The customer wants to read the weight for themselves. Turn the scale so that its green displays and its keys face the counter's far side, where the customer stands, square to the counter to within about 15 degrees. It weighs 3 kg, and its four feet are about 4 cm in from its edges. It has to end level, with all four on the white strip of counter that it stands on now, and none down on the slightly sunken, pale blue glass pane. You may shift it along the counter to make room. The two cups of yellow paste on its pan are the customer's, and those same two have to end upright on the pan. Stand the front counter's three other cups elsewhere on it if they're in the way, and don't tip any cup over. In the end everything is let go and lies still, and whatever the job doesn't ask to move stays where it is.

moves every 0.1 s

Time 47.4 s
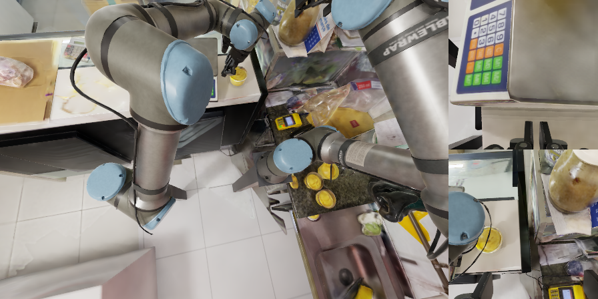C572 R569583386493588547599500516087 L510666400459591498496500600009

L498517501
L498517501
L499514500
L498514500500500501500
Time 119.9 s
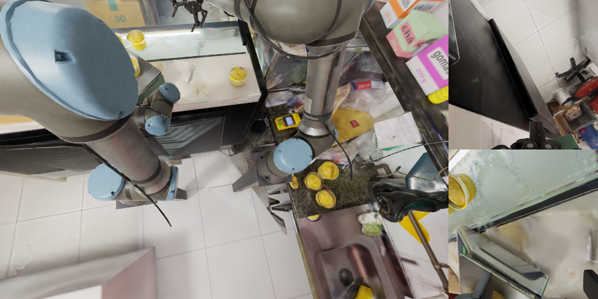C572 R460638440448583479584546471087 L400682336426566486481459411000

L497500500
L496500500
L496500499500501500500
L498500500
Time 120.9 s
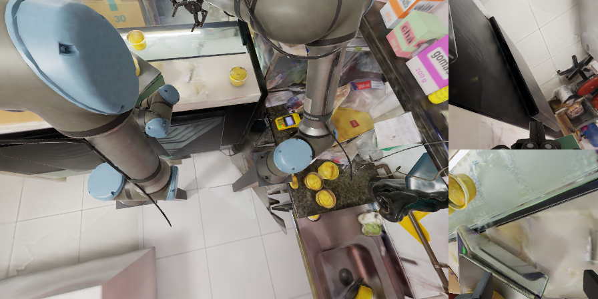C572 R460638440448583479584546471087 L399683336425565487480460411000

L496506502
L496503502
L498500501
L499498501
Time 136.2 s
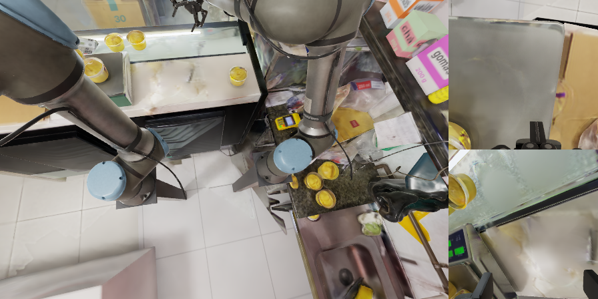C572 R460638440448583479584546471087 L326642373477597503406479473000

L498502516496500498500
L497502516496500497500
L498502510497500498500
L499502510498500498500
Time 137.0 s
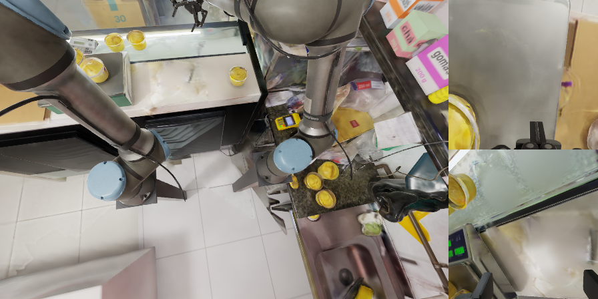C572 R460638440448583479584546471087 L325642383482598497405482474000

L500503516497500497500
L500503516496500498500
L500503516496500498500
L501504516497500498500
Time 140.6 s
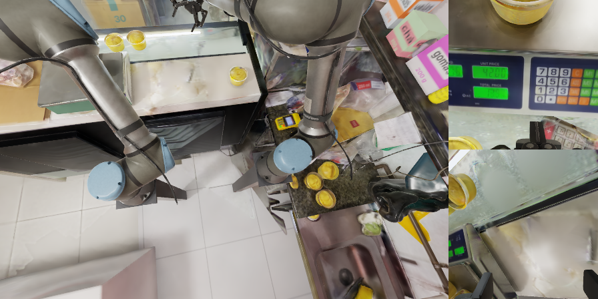C572 R460638440448583479584546471087 L336651432503595469403496477000

L504514504
L505517507497500498500
L506517506497500498500
L506518506497500498500
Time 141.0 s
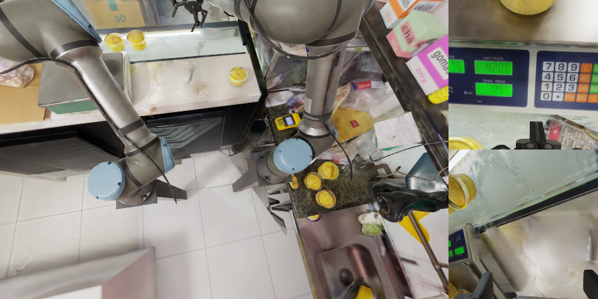C572 R460638440448583479584546471087 L338656435505594466403497477000

L505518506498500498500
L504513504
L503512503498500498500
L504513501
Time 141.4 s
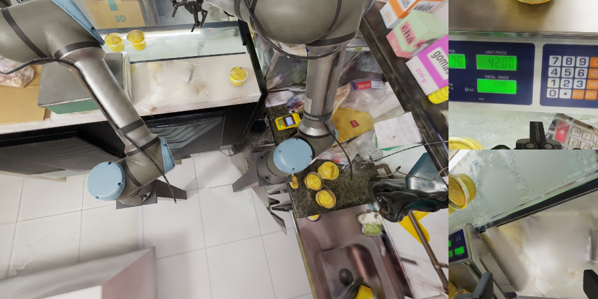C572 R460638440448583479584546471087 L339660436506593464403498477000

L503515502
L504515501499500499500
L503513501
L503513501498500498500
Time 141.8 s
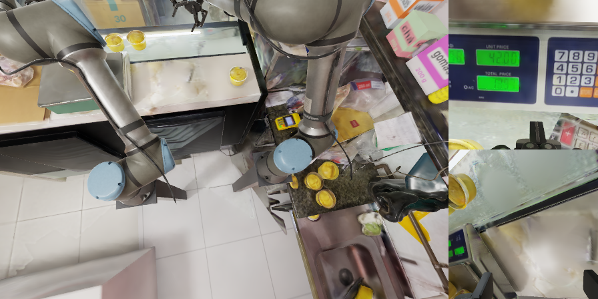C572 R460638440448583479584546471087 L340663437507593464403498477000

L502511501
L503511501
L503510500
L503510500
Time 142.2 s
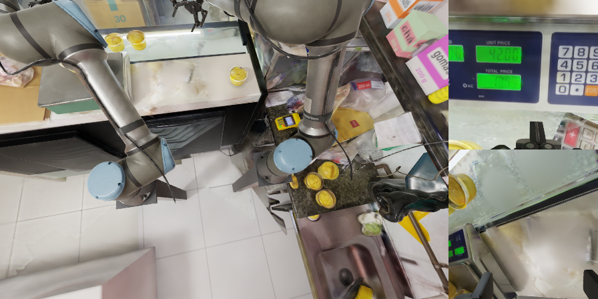C572 R460638440448583479584546471087 L340666437508592463403499477000

L502509500499500499500
L502508500
L502508500
L502507500
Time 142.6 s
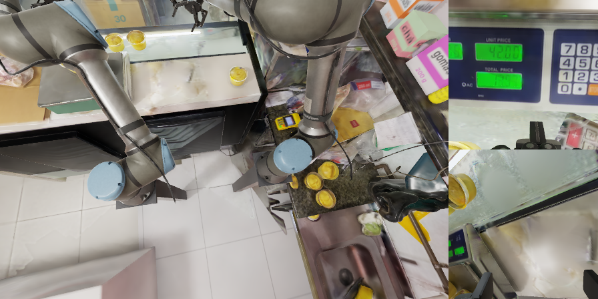C572 R460638440448583479584546471087 L341668437508592462403499477000

L502508500499500499500
L502507500
L502507500
L502506500
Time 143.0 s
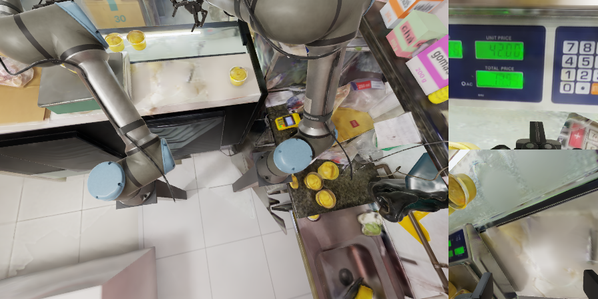C572 R460638440448583479584546471087 L341669437508592462403500477000

L502506500
L502506500
L502507500499500499500
L501507500
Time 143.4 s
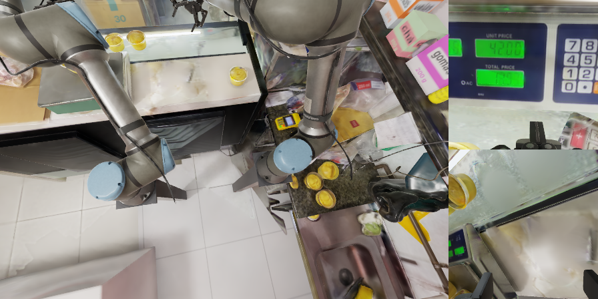C572 R460638440448583479584546471087 L341670438509592462403500477000

L501506500
L502506500
L502506499
L502507500499500499500
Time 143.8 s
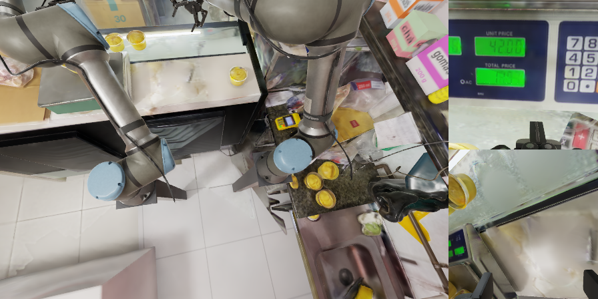C572 R460638440448583479584546471087 L341671438509592461403500477000

L501505500
L501503500
L501503499
L501503499
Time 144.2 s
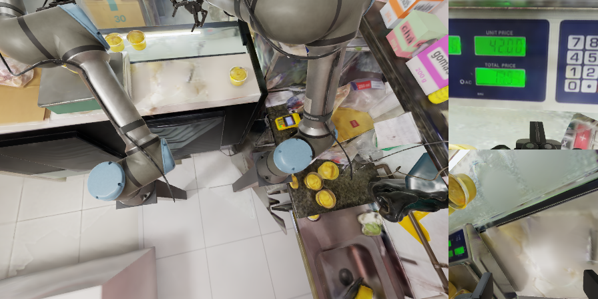C572 R460638440448583479584546471087 L341672438509591461403500477000

hold
hold
L500507499499501500500
L501512497498501500500
L501515496
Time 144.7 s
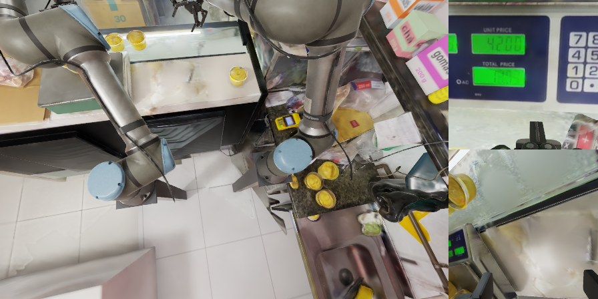C572 R460638440448583479584546471087 L342675437509591459402500478000

L501515497497501499500
L500514497497501499500
L500512498497500499500
L501512497497500500500
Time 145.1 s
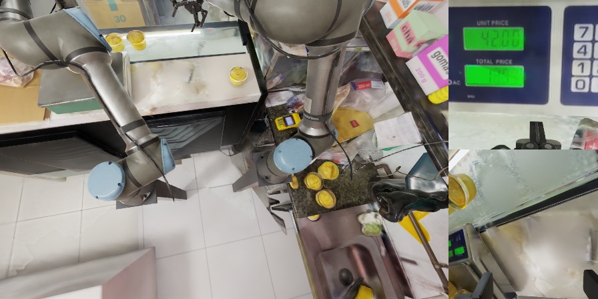C572 R460638440448583479584546471087 L342680436510589456402501479000

L500511498
L500509497497500500500
L501507497
L501507496497500499500
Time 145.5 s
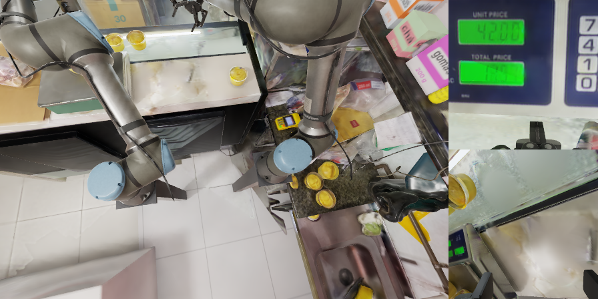C572 R460638440448583479584546471087 L342683435510588454402500478000

L501506496
L500505497
L500505497499500500500
L500501497
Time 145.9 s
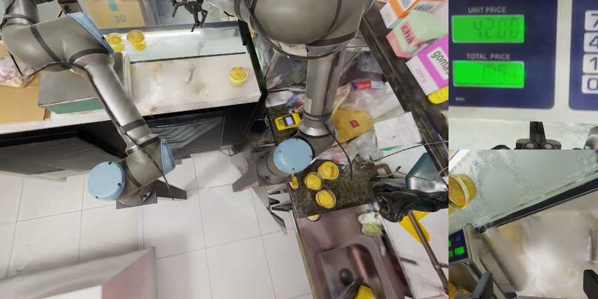C572 R460638440448583479584546471087 L342685434511587452402501479000

L500500497
L501502496499500500500
L499500498
L499499498
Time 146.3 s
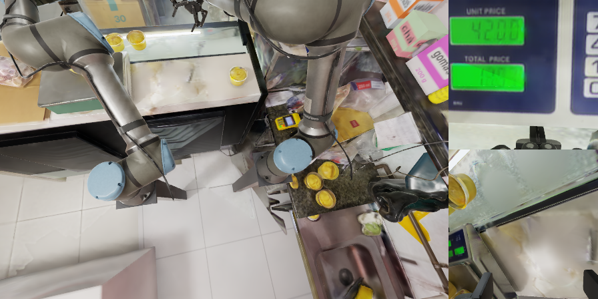C572 R460638440448583479584546471087 L343686433511587451402500479000

L500499498
L500498497
L499496498
L499495498
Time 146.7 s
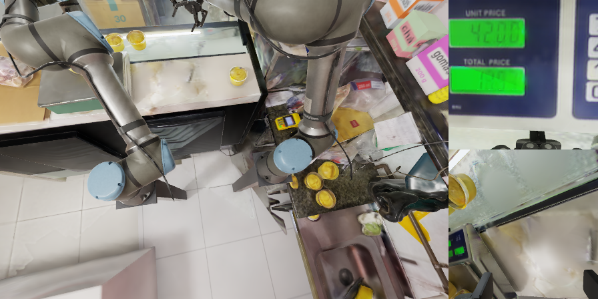C572 R460638440448583479584546471087 L343686432511587451402501479000

L499493499
L499492499
L499492499
L499493500
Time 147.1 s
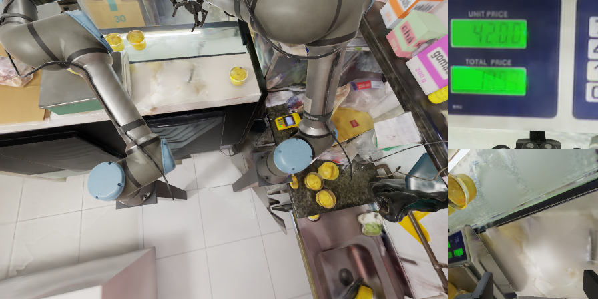C572 R460638440448583479584546471087 L343685432511587451402500479000

L499493500
L499493500
L499495499
L499495499
L499495499
L499495499
L499495499
L499495499
L499495499
L499495498
L500495497
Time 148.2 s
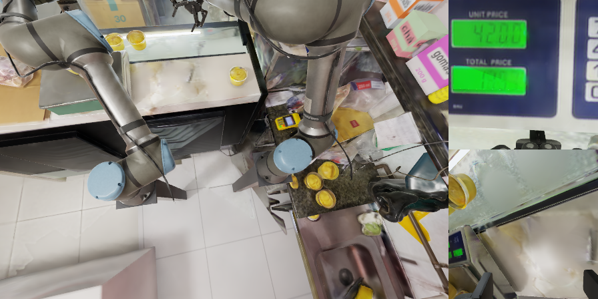C572 R460638440448583479584546471087 L343685432511587451402500479000

L500494495
L501495494
L500495495
L500496495
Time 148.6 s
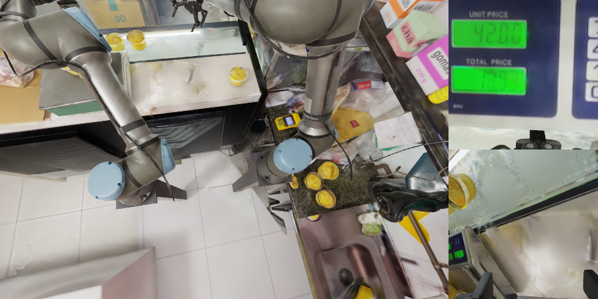C572 R460638440448583479584546471087 L343684431511587452402500479000

L500495495
L500495494
L500495494
L500496494
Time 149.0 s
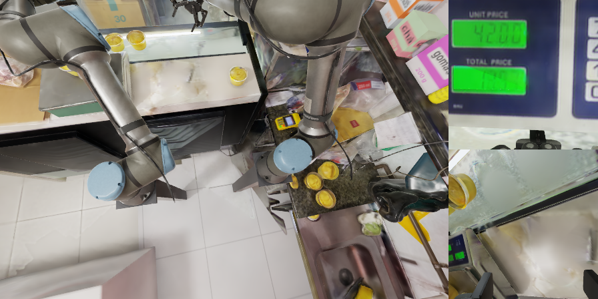C572 R460638440448583479584546471087 L344684429511587452402500479000

L500496495
L500496496
L500496496
L500496495
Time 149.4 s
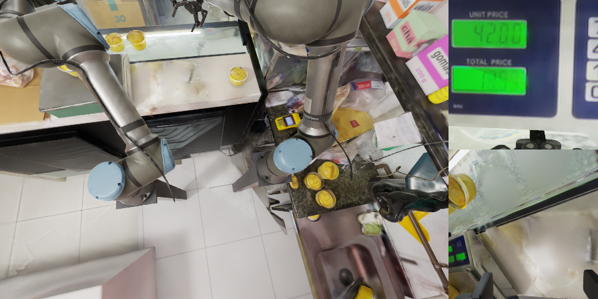C572 R460638440448583479584546471087 L344684429511587452402500479000

L500495496
L500495496
L500495496
L500496495
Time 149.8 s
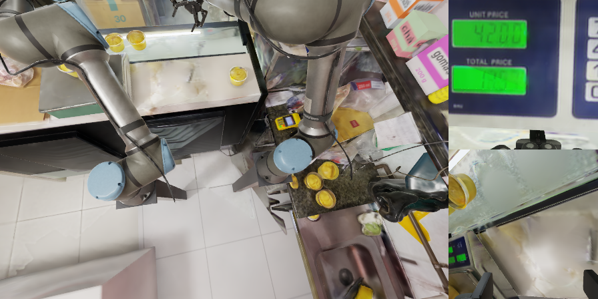C572 R460638440448583479584546471087 L344684428511587452402500479000

L500496495
L499496496
L500496497
L500496496
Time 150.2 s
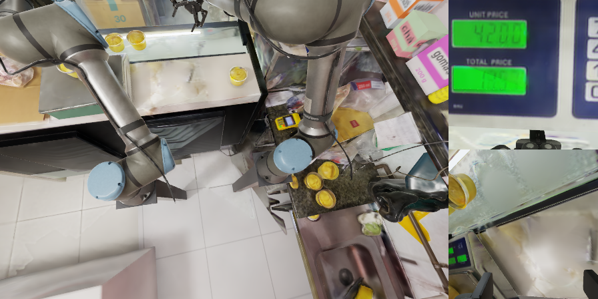C572 R460638440448583479584546471087 L345684427511587452402500479000

L500496497
L499496497
L499496499
L499496499
L499496499
L499497499
L499497499
L499497499
L499498499
L499499500499499500500
L499501501
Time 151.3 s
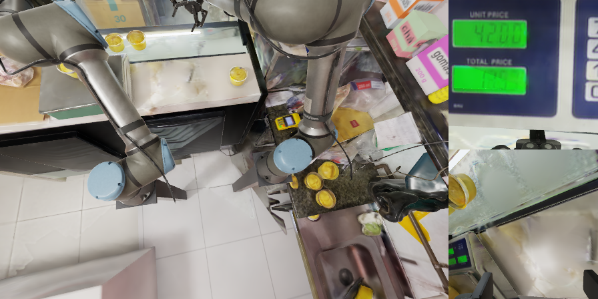C572 R460638440448583479584546471087 L345684427511587451402500478000

L498502502
L498502502
L498501504
L498500506
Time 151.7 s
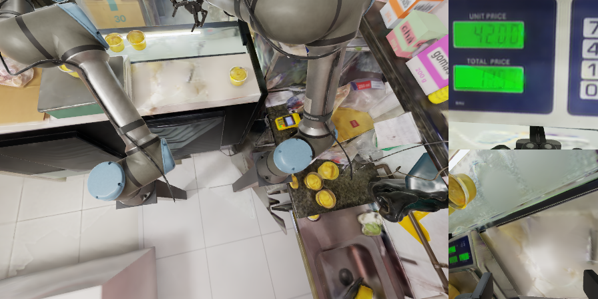C572 R460638440448583479584546471087 L344685428511586451402500478000

L498498508501500500500
L498491508503500501500
L499486507505500501500
L499477506506500502500
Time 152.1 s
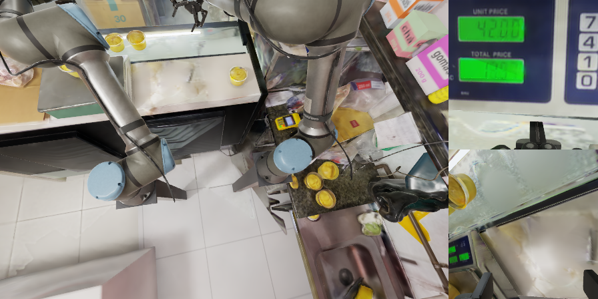C572 R460638440448583479584546471087 L344682430511588454402500478000

L499472505507500502500
L498472503506499501500
L499475502504500501500
L499484501
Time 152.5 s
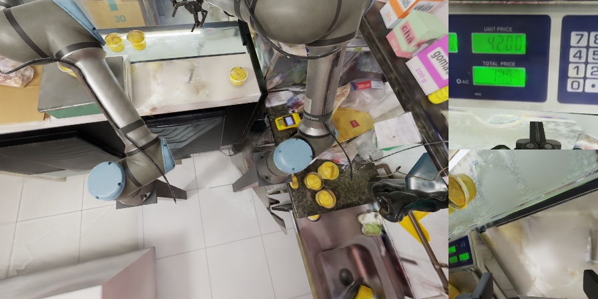C572 R460638440448583479584546471087 L343674432510591460403500478000

L499491500
L499496500
L499497500
L500497500
L500498500
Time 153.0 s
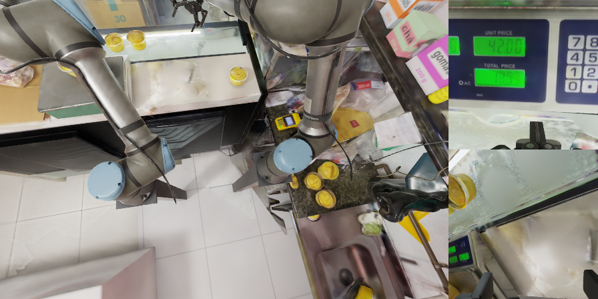C572 R460638440448583479584546471087 L343672432509591460402500478000

hold
hold
hold
L500488498500500500540
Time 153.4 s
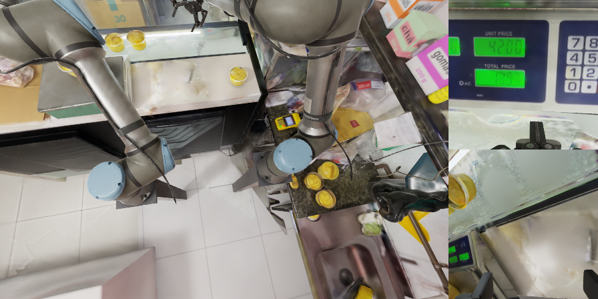C572 R460638440448583479584546471087 L343672432509591460402500478000

L501476497500500500540
L502456494500500500540
L502447493500499500540
L502440489500500500540
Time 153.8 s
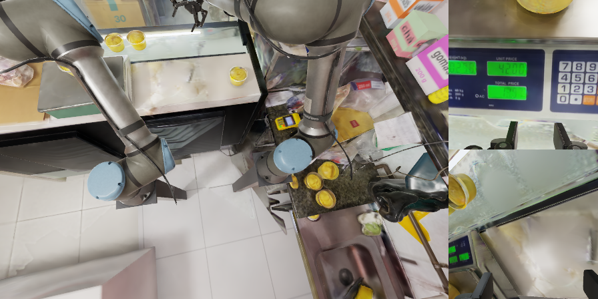C572 R460638440448583479584546471087 L344657429509591460403500478044

L503441487501500500540
L504442482501500500537
L505443479500499500525
L506445475500500500512
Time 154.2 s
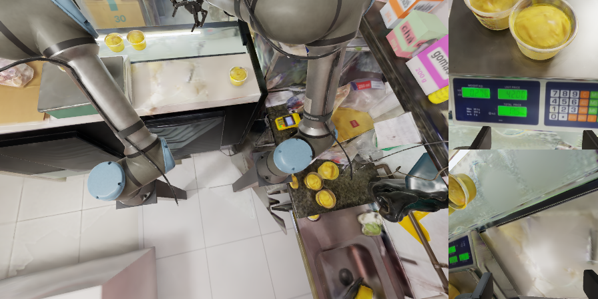C572 R460638440448583479584546471087 L346636423509591460403500477087

L507447473
L506456476
L505465480
L502482490
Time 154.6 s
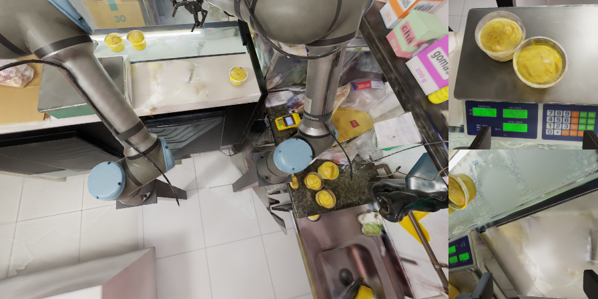C572 R460638440448583479584546471087 L348621415509591460402500478087

L500492495
hold
hold
hold
